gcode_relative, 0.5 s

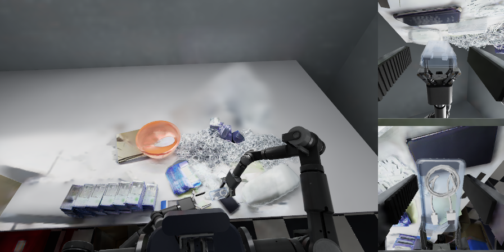R 410 -224 93, -8 23 -97, -95 -32 0, 62. L 375 -115 91, 34 -91 -24, 94 34 2, 74. Camera -88 20 1280, 67 -3 -74, -6 -100 -1

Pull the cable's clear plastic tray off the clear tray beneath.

T1 G91 G1 X0.0 Y0.0 Z0.0 A0.0 B0.0 C0.0 S55.5
T2 G91 G1 X2.3 Y-10.4 Z-1.8 A0.3 B-0.7 C0.2 S74.7
